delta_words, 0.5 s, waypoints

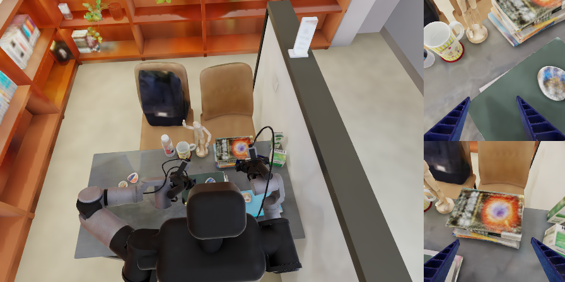R 166 1112 543, -18 60 78, 97 -3 24, 103. L -139 1163 461, 30 76 57, 88 0 -47, 69. Camera 1336, -1 86 50, 100 2 0

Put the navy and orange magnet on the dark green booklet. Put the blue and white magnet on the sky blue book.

R left 12 down 3 near 7 ccw 3 L left 143 down 19 away 23 ccw 10 open 5
